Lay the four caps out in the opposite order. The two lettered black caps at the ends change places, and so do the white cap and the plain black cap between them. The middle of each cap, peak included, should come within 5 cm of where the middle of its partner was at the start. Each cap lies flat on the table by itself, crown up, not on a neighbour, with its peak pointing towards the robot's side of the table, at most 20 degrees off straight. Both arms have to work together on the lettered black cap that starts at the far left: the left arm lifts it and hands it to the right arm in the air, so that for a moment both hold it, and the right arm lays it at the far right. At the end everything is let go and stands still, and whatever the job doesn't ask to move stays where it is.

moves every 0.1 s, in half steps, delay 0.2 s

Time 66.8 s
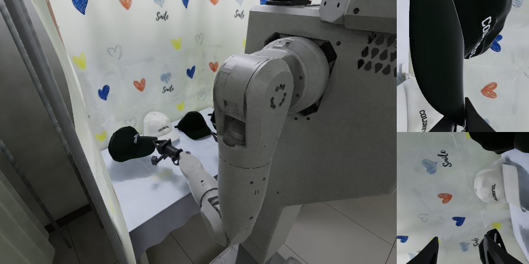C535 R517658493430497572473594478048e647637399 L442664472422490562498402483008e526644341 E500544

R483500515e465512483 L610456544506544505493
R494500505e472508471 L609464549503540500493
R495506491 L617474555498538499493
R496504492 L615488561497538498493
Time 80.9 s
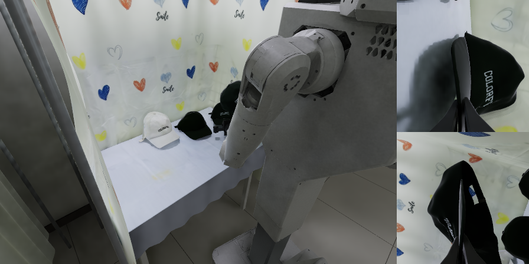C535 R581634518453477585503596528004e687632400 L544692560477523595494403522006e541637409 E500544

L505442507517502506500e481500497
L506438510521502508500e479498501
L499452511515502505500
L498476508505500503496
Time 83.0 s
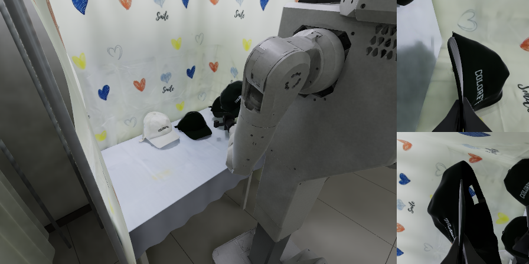C535 R581634518453477585503596528004e687632400 L544679559476508597501400508004e547639403 E500544

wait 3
L494498490
L485492481500498500496
L467482463502496501496
L451486446504494502497
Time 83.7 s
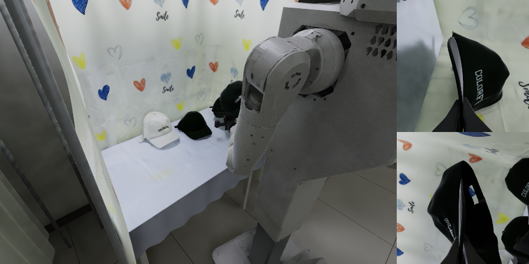C535 R581634518453477585503596528004e687632400 L545678559477508597501400508004e547640402 E500544

L452492449502494501497e457514447
L451496446501494503497e456512446
L447488446503496504497
L449478442507498504496
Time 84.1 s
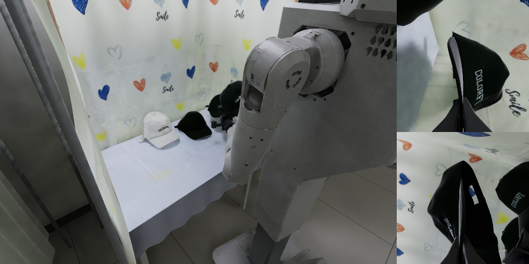C535 R581634518453477585503596528004e687632400 L537674551473506596500400506004e542642393 E500544

L465492458
L463498454504498502497
L457494449505496503497
R499502502 L451482441508496502497
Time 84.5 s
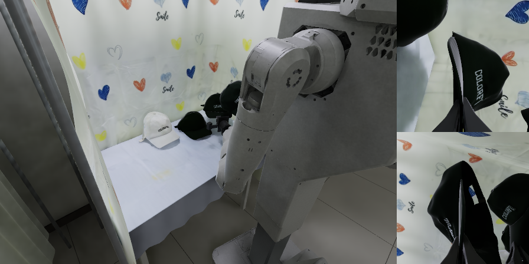C535 R581634518453477585503596528004e687632400 L530670542472502596502400503004e536643384 E500544

L457494451
R498506508496502503497 L461500449504498502497
R495510513494502504497 L458494445505496503497
R494514517490502506497 L450486439509496505497
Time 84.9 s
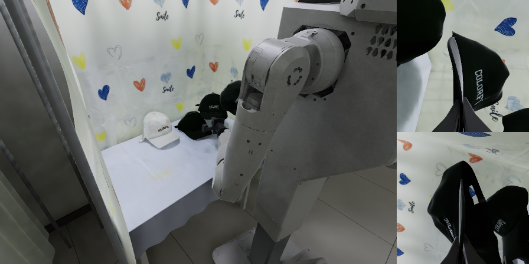C535 R581634519453476585503596529004e687632400 L521667533470498595503400499004e532644375 E500544

R495512513493502505497 L459496452505496503497
R490520524489504508497 L458502450504496502497
R485528537487506509497 L459498443504496502497
R481530546485506512497 L456488437507498504497
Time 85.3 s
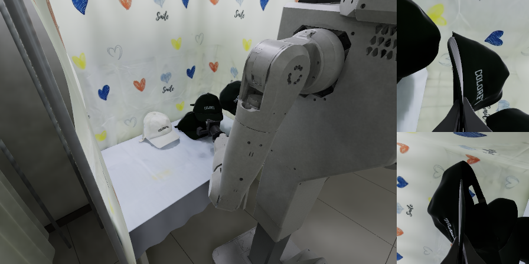C535 R580635521454478586502597526004e684633401 L513665524468493594505400494004e528643366 E500544

R485522535490504511497 L460500450
R484530539488506510497 L458506450501496503497
R482540549486506511497 L459500443504494502497
R477546558485506512497 L453492438505494503497
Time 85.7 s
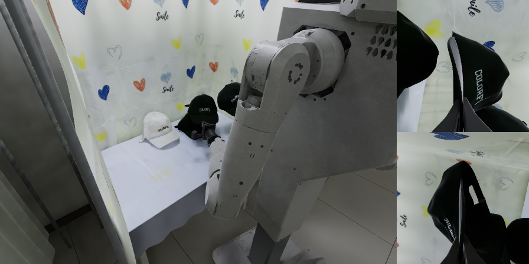C535 R577640528459482589497598519004e676637404 L506663514466489594507401491004e525642357 E500544

R482532545488506510497 L463500450
R484538541488506510497 L463506450501496503497
R479544545487504512497 L461502444502494501497
R477556553485506512497 L454498436502492501497
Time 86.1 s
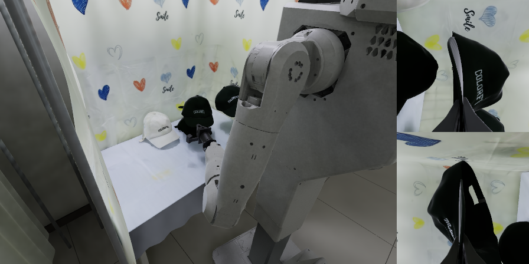C535 R573647537463487592493599512004e667640408 L498662505463486592509401489004e523640349 E500544

R484538541488504510497 L465502453
R484538537488504510497 L466508451498496499497
R480546539487504512497 L461506444498494499497
R478562547485506512497 L452500435500492500497
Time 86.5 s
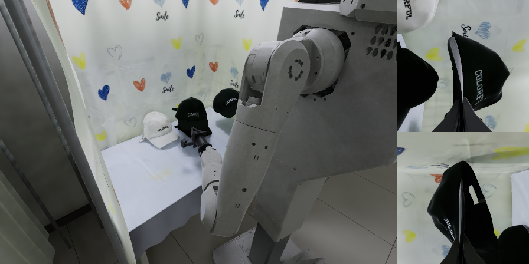C535 R570655545466492594488599504004e658643413 L491662495460485590510401488004e522638342 E500544

R482540531491504509497 L465506453497494501497
R484540528491502509497 L470512453496494500497
R484548532489502512497 L464508448496492498497
R481566542485504512497 L458506438497490496497
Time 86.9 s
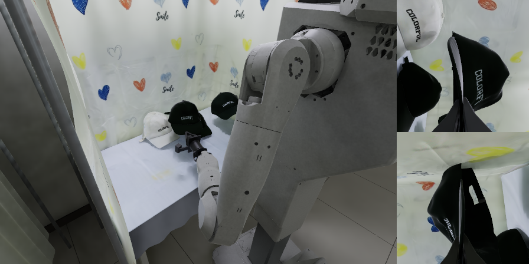C535 R567664552469496595483598498004e650644417 L483662486455486588510401489004e520635334 E500544

R485544526489504508497 L467508454496492498497
R484538519491504509497 L472510454494492499497
R486540522489504512497 L464508448495492497497
R485556528485504512497 L456510437495490497497
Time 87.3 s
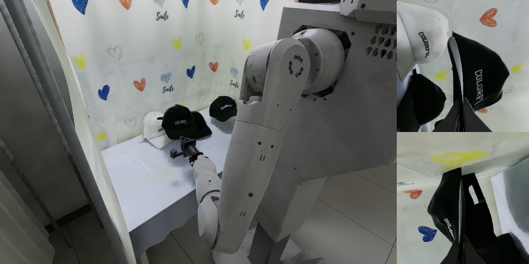C535 R565673558471501596478597492004e643644422 L476663476450488586509401492004e520632328 E500544

R487540516488502510497 L465514450495492497497
R489530508492502507497 L472516454495492497497
R492530507494502508497 L466512449494490495497
R493536510493502510497 L459516439492488494497
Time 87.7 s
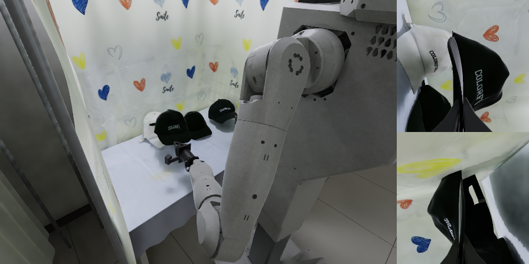C535 R563681562473506596473595486004e637644425 L468664467445492583507400495004e520629322 E500544

R492528507495502506497 L466516449493490496497e523492473
R495524502495502504497 L471520451493492496497e530496477
R496522500 L469522446494490495497
R496522500 L464526439492486494497
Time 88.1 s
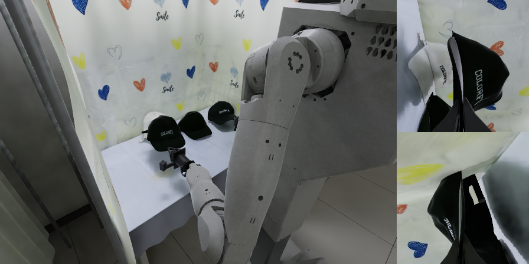C535 R563686563474508596471594484004e634644427 L461667457439497579504400500004e522627317 E500544

R496518498 L471522451494490495497
R498516499 L471524451494490495497e530500486
R498516499 L468528448494488495497e537502490
R498516499 L460534437494484495497
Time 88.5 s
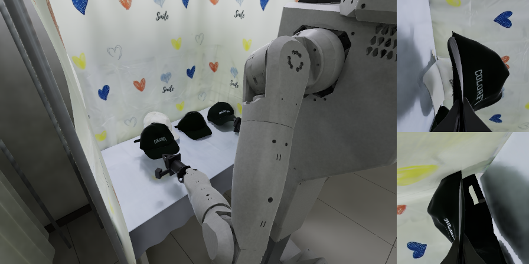C535 R562688564474508596470594485004e633644427 L455670448434503575500400504004e526626313 E500544

R496514498 L476530454494490495497
R497516496494500499540 L474536453494490495497
R497518496491500495540 L465536446496488495497e538508501
R501518498492498494537 L459538439496486495497e546512506
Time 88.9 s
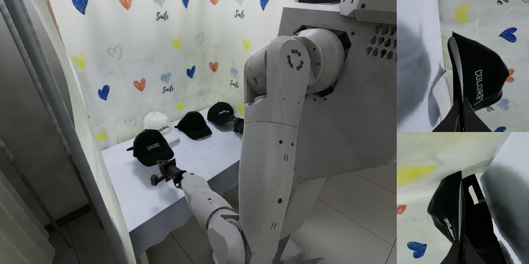C535 R562688564474507596470594485008e633644428 L449674439429507570497400507004e531626312 E500544

R502514496496498495517 L480532460496490495497
R505520498491498487505 L486538466496492495497
R502526496487496478500 L477544457497490496497
R502522496490496479500 L478538460499490497497e530514515
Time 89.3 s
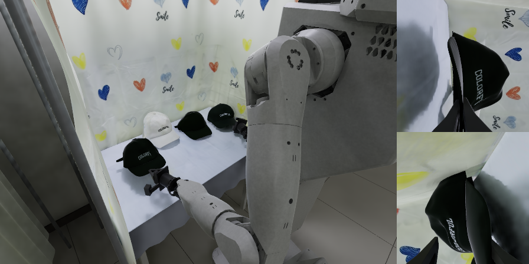C535 R563691564475513596474594480048e634644428 L441680430423510563494401509004e536627313 E500544

R507524499488494476500 L481536468498492499497e534518522
R505532498482494469500 L486540475498492499497
R508528497485494468500 L492536489
R509522496488494471500 L496530498500500500497
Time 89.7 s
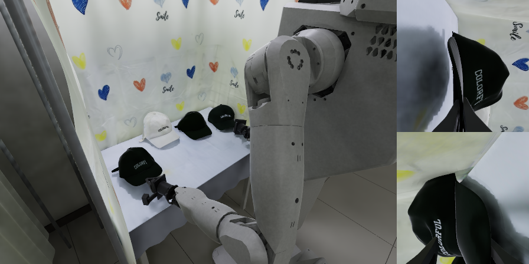C535 R563696563475526593491595470048e637644430 L437687423420513558492401510004e540628315 E500544

R510516480491496482500 L498526499
R514510469496498491500 L496518498498502499497e512510513
R512500450 L499520497495500493540e514508507
R515506431495502497500 L505526498494498486540
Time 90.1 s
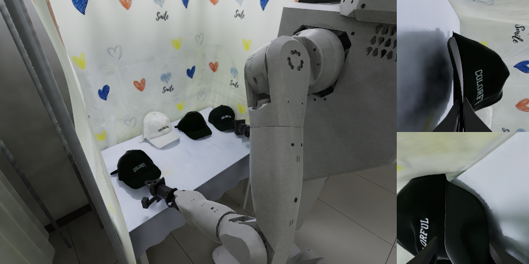C535 R564698562477536590507593465048e642644432 L436690423419511558493401509004e541630318 E500544

R501500428496508498500 L503526495491498482536
R484494438498512499500 L501524494491498482516
R475494449497510501500 L498518495491498487505
R461496467496508503500 L496514494494498490500e507504504
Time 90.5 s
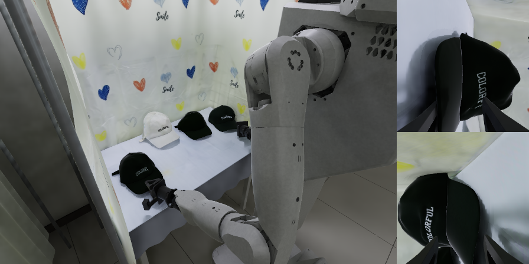C535 R567696552481537591508593464048e646644424 L437696422421522557483402514045e542631319 E500544

R468504484497510501500 L498514495494500490500e512506506
R470506489497508501500 L500514496496498491500
R475508492497506501500 L504512500496500491500
R481506493497506501500e465500489 L500510500496500494500
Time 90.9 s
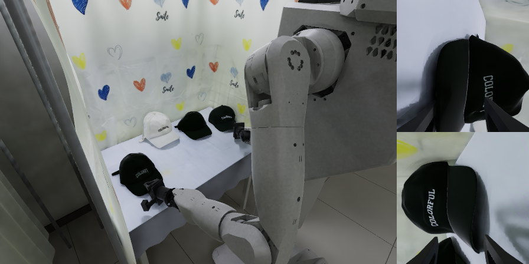C535 R560694546486537592505593464048e640644420 L437699421422530555476405518047e543631319 E500544

R483510494e468500488 L498506499497500496500
R481512493497504501500 L499508497496498494500
R483516498496506500500 L499510497496498494500e510506507
R487516500496506500500 L499512497496500494500e512506508
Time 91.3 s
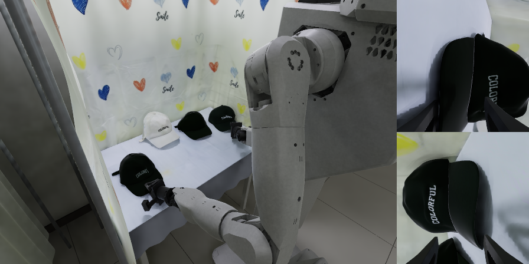C535 R557693545490536593503593464048e635644419 L437700422423534554473406520047e543631319 E500544

R488510501 L499508497
R494508499 L504508497
R499510497 L502508496
R500512496 L504508497
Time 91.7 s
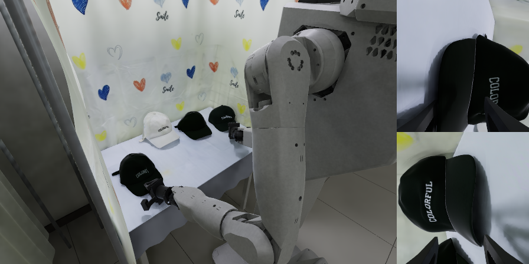C535 R554694546492537592502593463048e631644419 L437700422424536554470407521047e544632320 E500544

R500510496 L504506497
R500508496 L503506499
R499506497 L501506498
R499504497
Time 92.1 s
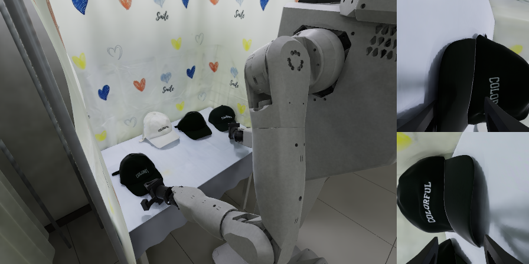C535 R554695546492538592502593462048e631644419 L437700422424536554470407521047e544632320 E500544

R501504498
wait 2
R503504504
R507508508500498500500
R509512509
R511514510
R512512511500498500500
R512512513
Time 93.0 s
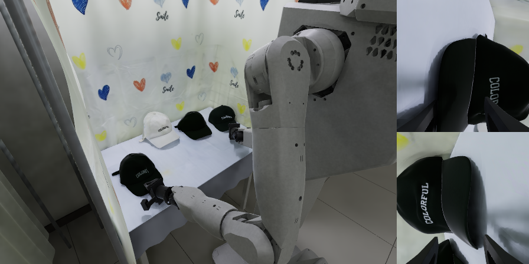C535 R555696546492538592503592462048e631644419 L437700422424537554470407521047e544632320 E500544

R512512511
R511514510500498500500
R507508508
R506512505
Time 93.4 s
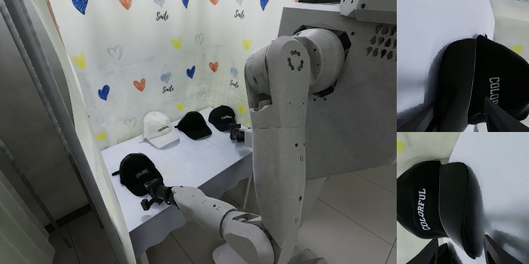C535 R557698548491538592504593463048e631644421 L437700422424537554470407521047e544632320 E500544

R504514502
R502516501
R500518500
R499518502
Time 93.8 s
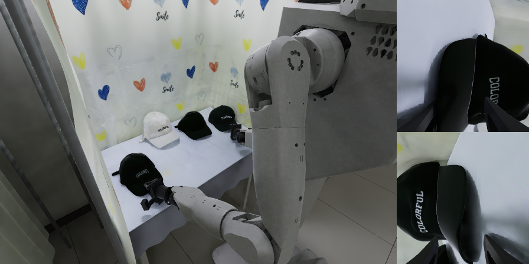C535 R558699549490537592505593463048e632644421 L437700422424537554470407521047e544632320 E500544

R500520500
R501524498
R502528496
R500500500500500500500
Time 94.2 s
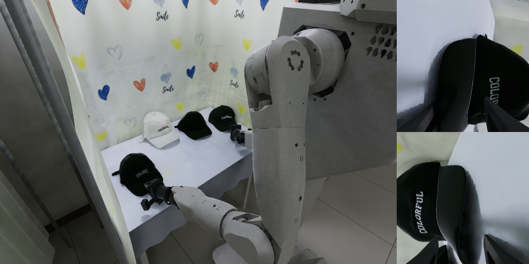C535 R558700549490534593505594466048e631644422 L437700422424537554470407521047e544632320 E500544

R500500500
R501504498
hold
R501498507
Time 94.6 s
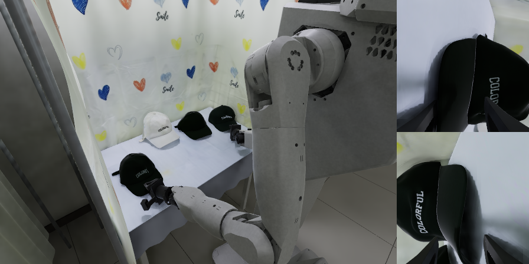C535 R557700550490534593504594466048e631644422 L437700422424537554470407521047e544632320 E500544

R501494512
R500496527
R499498542
R495498549
R495498549
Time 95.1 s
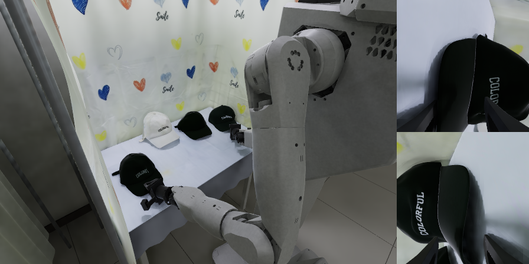C535 R557699552490535593505594465048e630644424 L437700422424537554470407521047e544632320 E500544

R498496530504500502500
R498494513
R500494500510500503460
R503496495517500502460
